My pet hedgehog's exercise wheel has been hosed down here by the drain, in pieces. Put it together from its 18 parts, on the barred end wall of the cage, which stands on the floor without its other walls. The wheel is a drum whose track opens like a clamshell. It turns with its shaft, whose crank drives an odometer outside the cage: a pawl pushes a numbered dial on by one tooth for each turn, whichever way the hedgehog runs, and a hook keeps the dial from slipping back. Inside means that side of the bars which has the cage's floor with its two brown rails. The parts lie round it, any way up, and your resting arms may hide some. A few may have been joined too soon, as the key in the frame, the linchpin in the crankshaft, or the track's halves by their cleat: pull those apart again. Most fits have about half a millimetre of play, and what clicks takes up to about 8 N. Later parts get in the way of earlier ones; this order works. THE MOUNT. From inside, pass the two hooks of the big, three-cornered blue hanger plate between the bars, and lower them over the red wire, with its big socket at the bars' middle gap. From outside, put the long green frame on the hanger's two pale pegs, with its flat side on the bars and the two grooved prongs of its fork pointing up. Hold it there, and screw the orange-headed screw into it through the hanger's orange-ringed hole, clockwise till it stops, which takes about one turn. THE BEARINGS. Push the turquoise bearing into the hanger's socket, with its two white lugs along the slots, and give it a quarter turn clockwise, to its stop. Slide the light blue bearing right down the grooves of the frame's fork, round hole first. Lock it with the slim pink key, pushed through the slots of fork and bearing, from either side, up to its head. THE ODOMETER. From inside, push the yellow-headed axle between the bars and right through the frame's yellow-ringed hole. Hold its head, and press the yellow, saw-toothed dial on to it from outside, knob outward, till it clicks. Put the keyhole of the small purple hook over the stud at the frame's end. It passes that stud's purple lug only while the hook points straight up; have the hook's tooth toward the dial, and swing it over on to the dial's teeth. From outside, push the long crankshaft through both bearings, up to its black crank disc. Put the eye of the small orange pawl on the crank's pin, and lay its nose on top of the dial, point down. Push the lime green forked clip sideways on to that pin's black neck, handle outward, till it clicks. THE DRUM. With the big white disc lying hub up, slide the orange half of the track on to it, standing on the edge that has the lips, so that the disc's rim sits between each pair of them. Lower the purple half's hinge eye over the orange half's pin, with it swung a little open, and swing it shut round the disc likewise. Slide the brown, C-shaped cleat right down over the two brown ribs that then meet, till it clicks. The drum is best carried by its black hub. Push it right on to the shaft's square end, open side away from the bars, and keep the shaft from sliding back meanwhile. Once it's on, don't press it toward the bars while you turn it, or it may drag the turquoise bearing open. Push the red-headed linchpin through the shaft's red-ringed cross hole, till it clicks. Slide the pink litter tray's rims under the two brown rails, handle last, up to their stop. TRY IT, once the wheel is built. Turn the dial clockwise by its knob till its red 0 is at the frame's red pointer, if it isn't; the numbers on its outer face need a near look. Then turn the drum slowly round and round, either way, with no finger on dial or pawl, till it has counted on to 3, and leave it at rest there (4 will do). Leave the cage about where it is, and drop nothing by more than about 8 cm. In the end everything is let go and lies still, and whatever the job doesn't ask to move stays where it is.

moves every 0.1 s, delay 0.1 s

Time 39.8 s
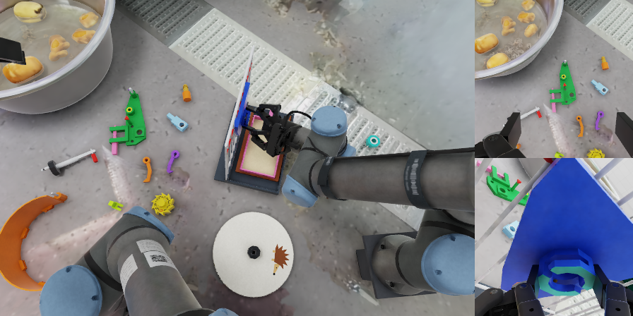C569 R514692355424535554517429569051 L408599329496586550600501506087

R501502499
R501502499
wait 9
R501502499500500499515
R501501499500500499515
R501501499500500499515
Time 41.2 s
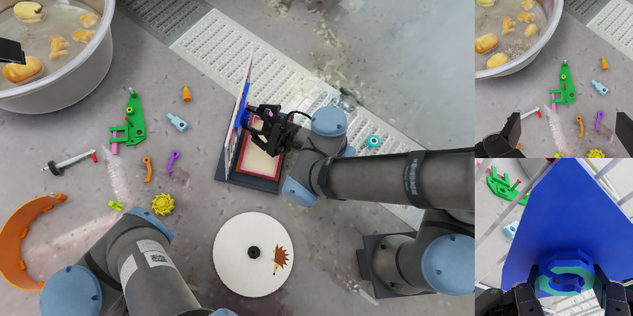C569 R514693355424535554516429569053 L408599329496586550600501506087

R500501500500500500513
hold
hold
hold
hold
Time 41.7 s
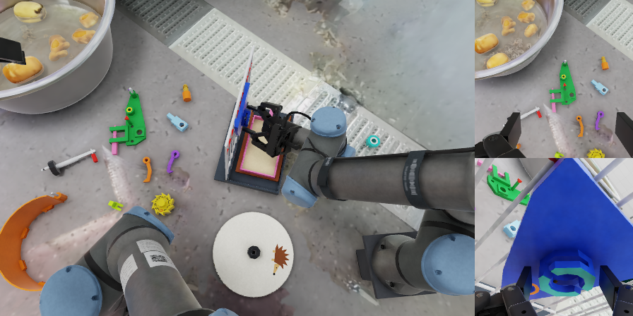C569 R514693355424535554516429569066 L408599329496586550600501506087

R512494491
R534483475
R543479469
R528486480
R508496495
hold
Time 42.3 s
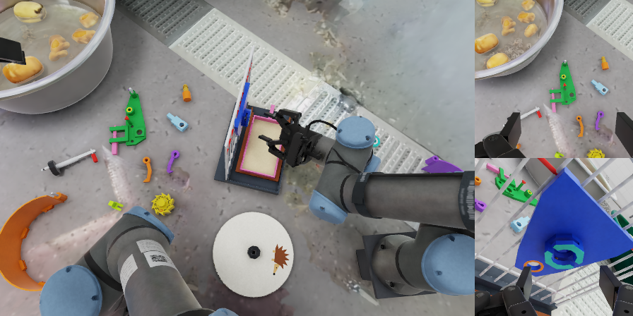C569 R526688347424535554516429569066 L408599329496586550600501506087

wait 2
L494514506498500499500
L482551519493500495500
L472603532485499491500
L474645534479499488500
L487604521485499493500
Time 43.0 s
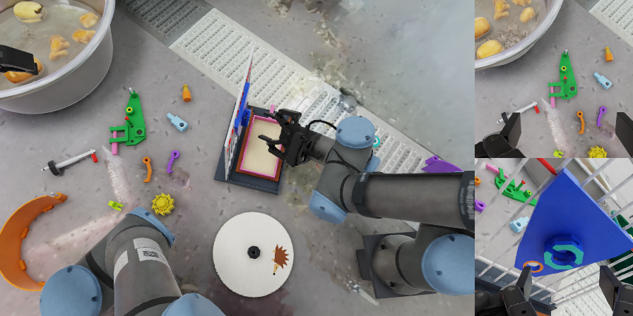C569 R526688347424535554516429569066 L400628338503593537599493508087

L499604510485500493500
L507596502486500495500
L510603498485500494500
L507548497493500498500
L503512498
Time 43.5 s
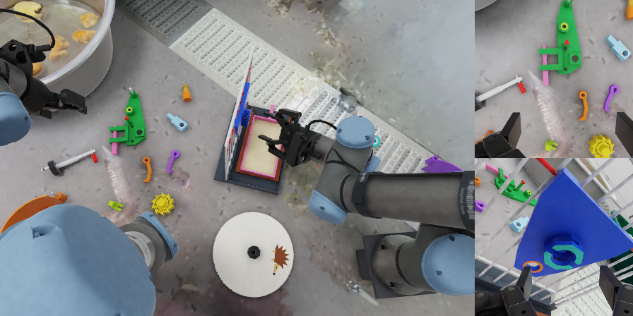C569 R526688347424535554516429569066 L402669339511598518599487510087

hold
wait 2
L498506503
L494524509498500501500
L489550516496499502500
L488576519493499503500
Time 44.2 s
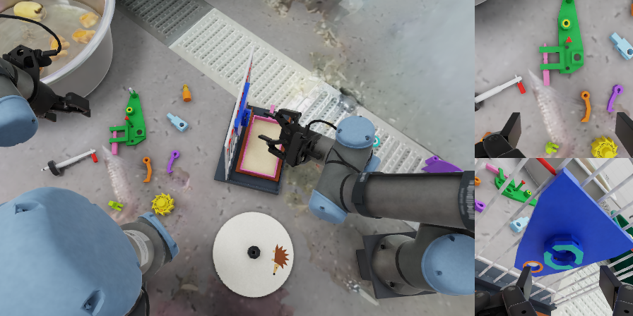C569 R526688347424535554516429569066 L400676342510598516599488510087

L490593517492499504500
L495602512491499505500
L501602505491499505500
L506593498492499505500
L509575493494499504500
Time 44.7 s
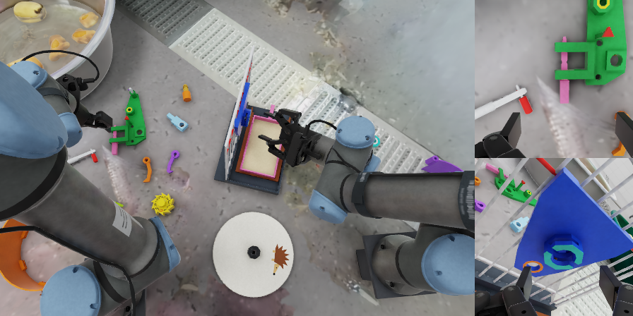C569 R526688347424535554516429569066 L398719347503600503599497513087

L507548493497500503500
L504522496
L501506499
hold
hold
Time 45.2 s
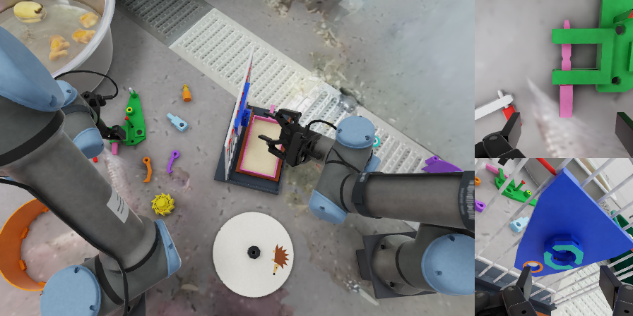C569 R526688347424535554516429569066 L399730345500600501599500513087

hold
L501502499499500500460
L501503499499500500460
L500504499500500500460
L500504500500500500467
L500508499500500499481
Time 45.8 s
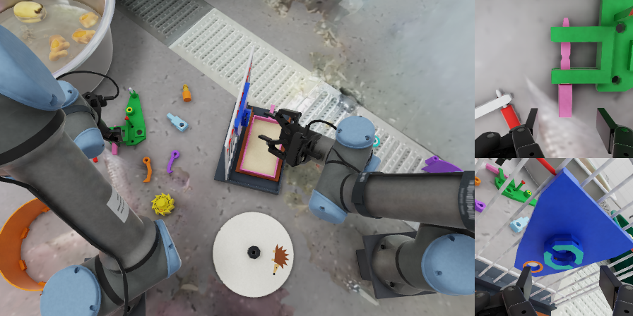C569 R526688347424535554516429569066 L400731345500600500599500513046

L500511499500500499492
L500512499
L500512499
L500512499
L500512500
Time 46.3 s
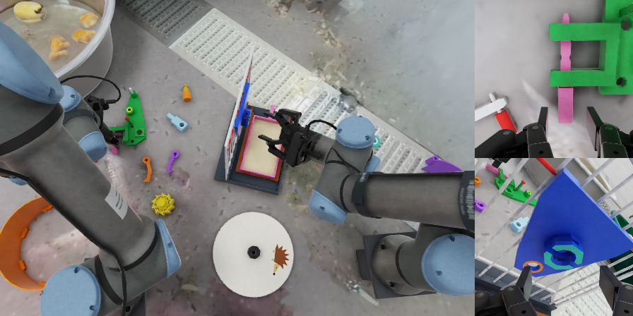C569 R526688347424535554516429569066 L400736345501600500599499513038

L500511500
L500511500
L499511501
L499511501
L499507501
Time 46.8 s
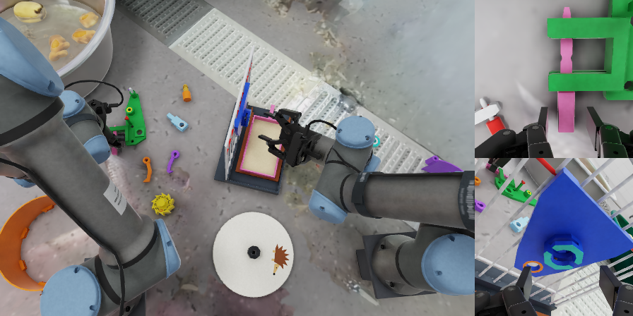C569 R526688347424535554516429569066 L400741345501600500599499513038

L500503500
L500500501500500500462
L500500501500500500462
L499500500500500500463
L500500500500500500478
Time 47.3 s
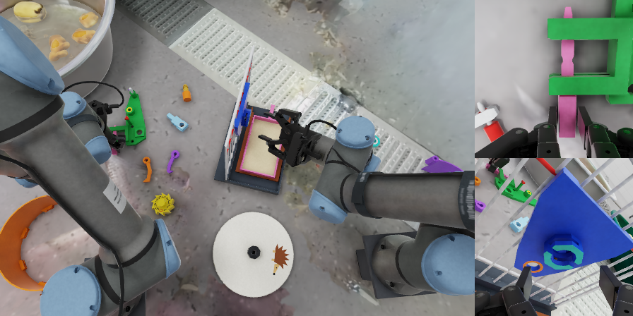C569 R526688347424535554516429569066 L400742345501600500599499513016

L500500500500500500485
L500501500500500500485
L500501500500500500485
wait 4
L501500494
L501500489
L502500484
L501500484
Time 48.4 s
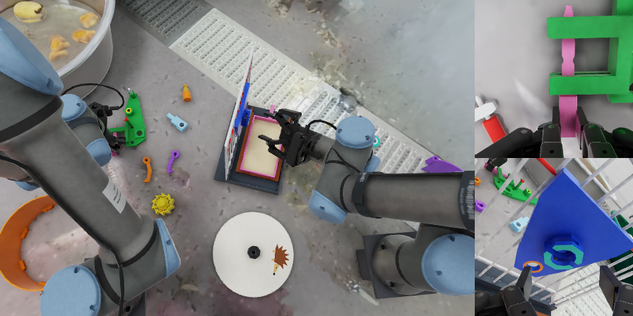C569 R526688347424535554516429569066 L400742342501600500599499513016

L502499484
L501499485
L501499485
L500499486
L501499490
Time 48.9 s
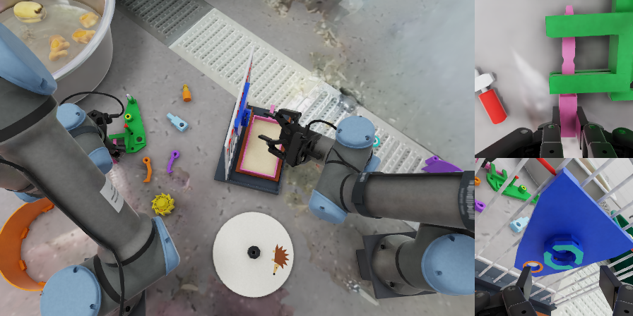C569 R526688347424535554516429569066 L401742335501600500599499513016

L501499491
L500499491
L500499490
L500499492
L501499492
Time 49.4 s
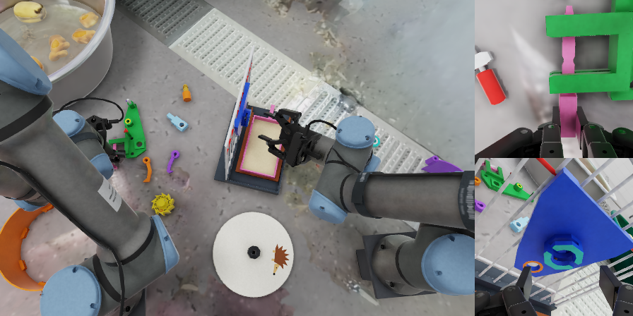C569 R526688347424535554516429569066 L402742331501600500599499513016

L500500492
L500500493
L500500494
L501500494
L501499494
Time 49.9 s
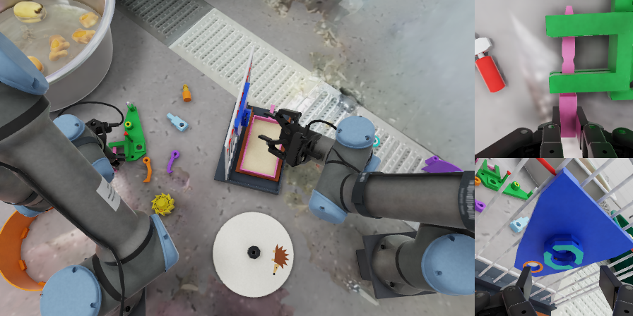C569 R526688347424535554516429569066 L402742328501600500599499513016

L501499494
L500499494
L499500496
L499500497
L500500497
